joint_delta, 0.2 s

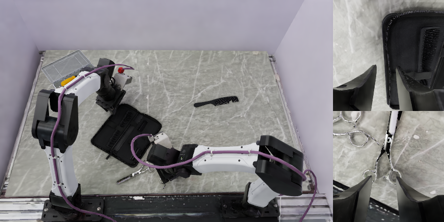R joints 71 92 50 -28 14 37, 121 -19 34, 34 24 -91, 52 -85 -3, 36. L joints -13 115 83 -44 6 19, 386 207 40, 20 -17 -97, -54 -84 3, 30. Camera -167 25 960, 51 -4 -86, -2 -100 4

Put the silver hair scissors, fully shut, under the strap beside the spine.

R506506509492506513499 L500500500499500500499
